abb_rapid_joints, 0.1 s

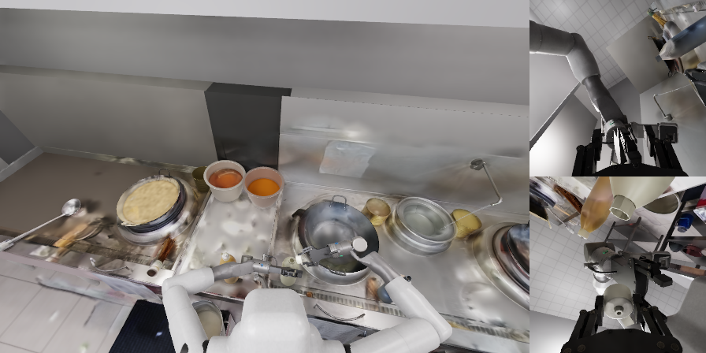R joints 62 69 -68 -97 -134 24 -68, 370 -129 362, -8 90 -44, -83 -31 -47, 35. L joints -61 36 94 -91 70 -16 46, 311 -116 336, -20 -97 13, 51 -22 -83, 51. Camera -52 33 1324, 70 2 -71, 3 -100 0
T_ROB_R: MoveAbsJ [62.2,69.3,-68.4,-97.3,-134.3,24.5,-68.0], vmax, fine, tool0;
T_ROB_R: g_MoveTo 34.7;
T_ROB_L: MoveAbsJ [-60.8,36.3,94.5,-91.5,69.9,-16.4,46.1], vmax, fine, tool0;
T_ROB_L: g_MoveTo 51.0;

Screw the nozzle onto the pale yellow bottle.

T_ROB_R: MoveAbsJ [65.6,63.6,-68.4,-94.5,-139.3,21.6,-71.7], vmax, fine, tool0;
T_ROB_R: g_MoveTo 0.0;
T_ROB_L: MoveAbsJ [-58.6,36.3,96.5,-90.5,73.1,-14.6,48.0], vmax, fine, tool0;
T_ROB_L: g_MoveTo 51.9;
